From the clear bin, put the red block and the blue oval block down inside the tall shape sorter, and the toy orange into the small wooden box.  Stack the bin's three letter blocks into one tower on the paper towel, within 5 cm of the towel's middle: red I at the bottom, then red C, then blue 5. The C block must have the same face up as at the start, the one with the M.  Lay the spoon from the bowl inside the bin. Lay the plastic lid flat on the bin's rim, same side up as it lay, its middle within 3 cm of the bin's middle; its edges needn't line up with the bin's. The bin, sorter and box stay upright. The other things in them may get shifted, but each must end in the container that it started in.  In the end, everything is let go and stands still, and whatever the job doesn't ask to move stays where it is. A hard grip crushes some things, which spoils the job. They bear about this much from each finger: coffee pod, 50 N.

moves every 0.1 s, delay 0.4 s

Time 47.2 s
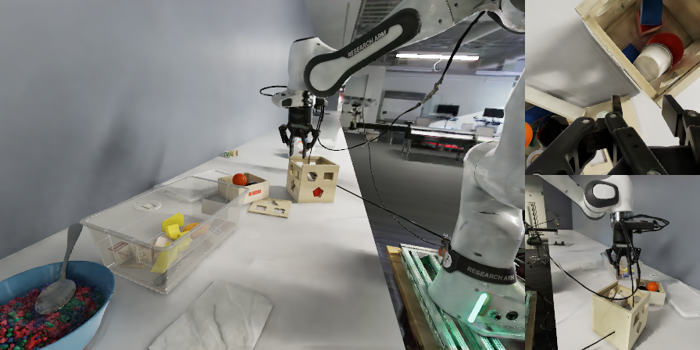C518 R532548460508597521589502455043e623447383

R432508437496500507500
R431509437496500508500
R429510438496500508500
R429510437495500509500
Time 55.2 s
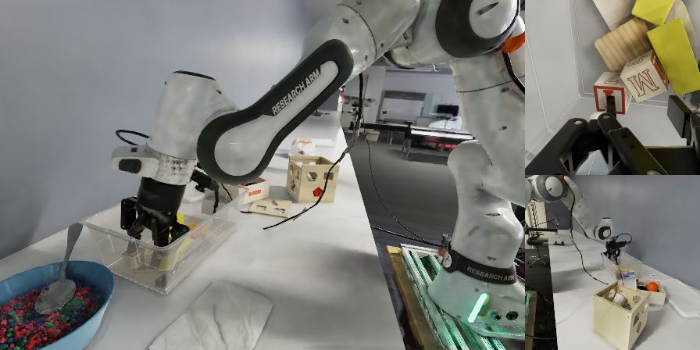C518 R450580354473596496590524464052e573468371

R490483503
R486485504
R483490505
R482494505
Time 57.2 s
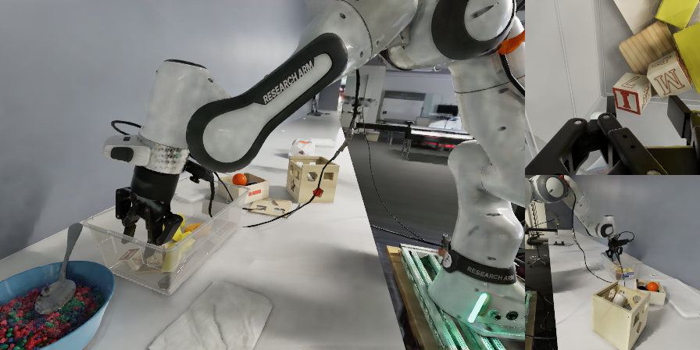C518 R446576356473596497590524462052e573469372

R498498500
R498498500
hold
hold
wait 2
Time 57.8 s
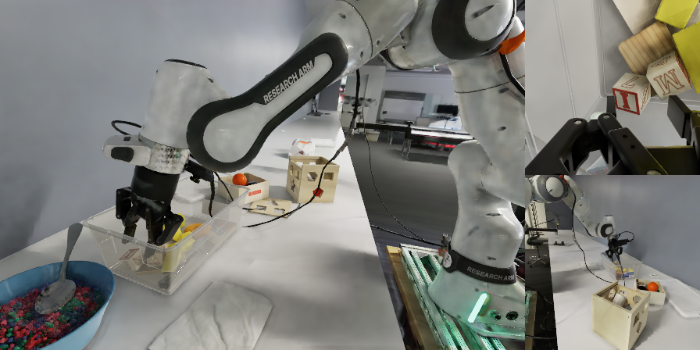C518 R446576356473596497590524462052e573469372

R498500499499500498511
R496500498498500497511
R495500496497500494509
R493501495496500492500
R491503494496500491500
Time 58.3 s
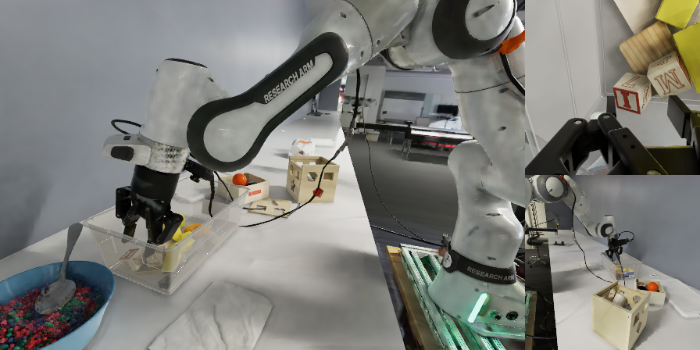C518 R446576356473596497590524463053e573469372

R490505492495500491500
R489506491495500493500
R490507491495499494500
R491507492496499496500
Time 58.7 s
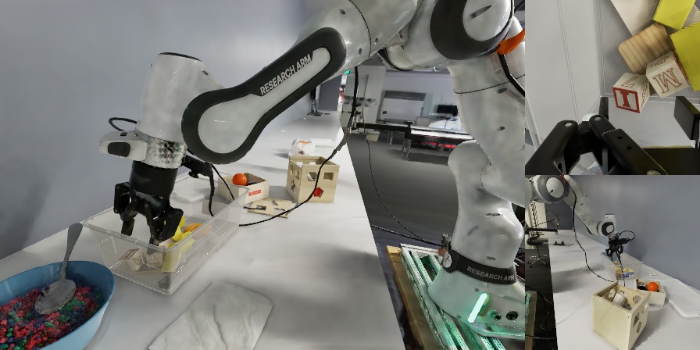C518 R446574357477597497590520462064e572470372

R493508493496498497500
R495509493496498498500
R496511493496498498500
R497515493497498498500
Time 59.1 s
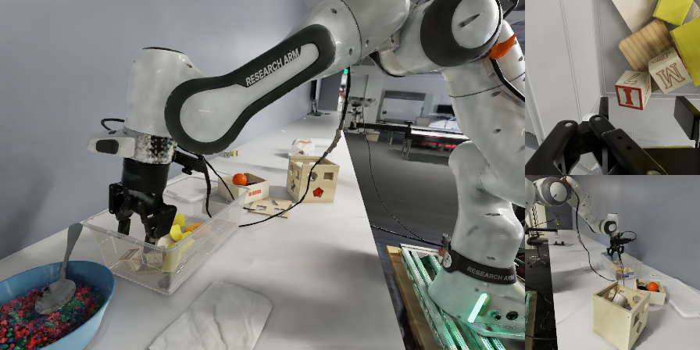C518 R445574356482598496591514460064e570472373

R496518494497498498500
R496520494497498498500
R495521494497498499500
R494520494497498500500
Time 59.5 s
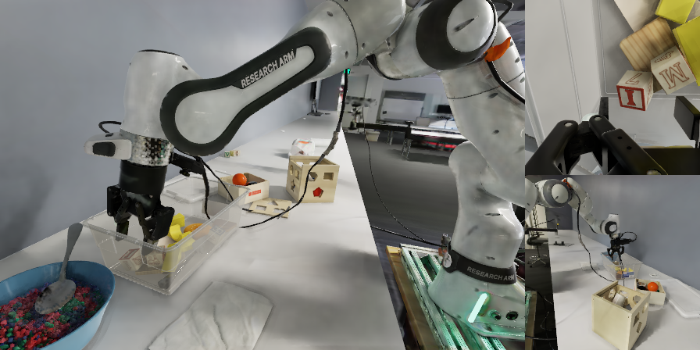C518 R445576356483598495591513460064e568474373

R492518494497498500500
R492514494497498501500
R492510494497498501500
R493506494497498501500
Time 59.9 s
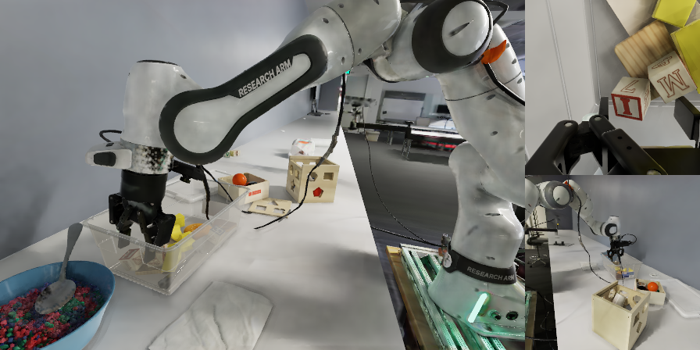C518 R445580356485599495591512460064e567475373

R493505494497498501500
R493504494497498501500
R493505494497498501500
R494505495497498500500
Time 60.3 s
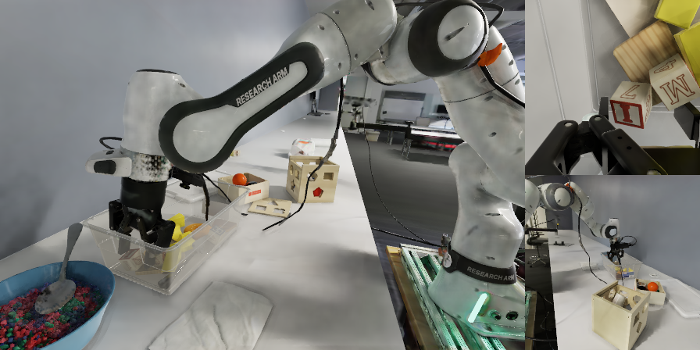C518 R445583356485599495591511460064e566476373

R496504497
R497503498
hold
hold
